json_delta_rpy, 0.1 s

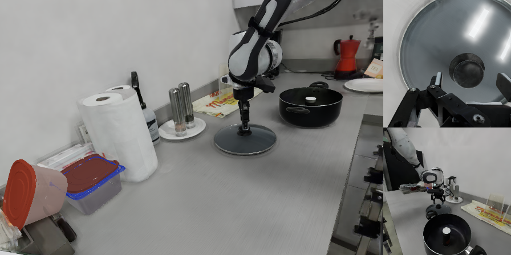R 623 -118 68, -1 -1 -100, -53 85 0, 79. Camera 257 599 469, 60 -67 -44, -78 -61 -13

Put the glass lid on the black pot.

{"arm": {"position": {"x": 0.0, "y": 0.0, "z": -1.5}}}
